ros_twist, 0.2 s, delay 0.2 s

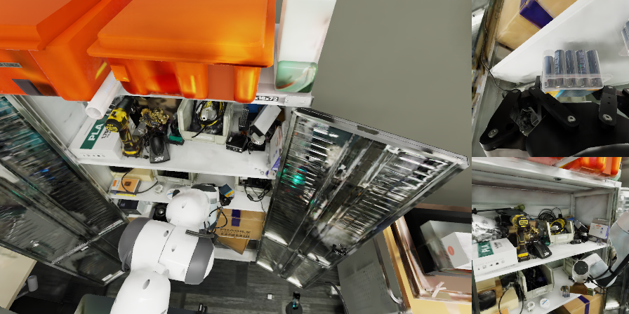R 732 -91 57, 54 -46 -71, 64 77 -2, 75. Camera 153 -236 1122, 61 10 -79, 17 -99 0

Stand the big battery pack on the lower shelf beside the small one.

twist: {linear: {x: 0.007, y: -0.004, z: -0.021}, angular: {x: 0.00, y: 0.00, z: 0.00}}
gripper: {position: 0.035}
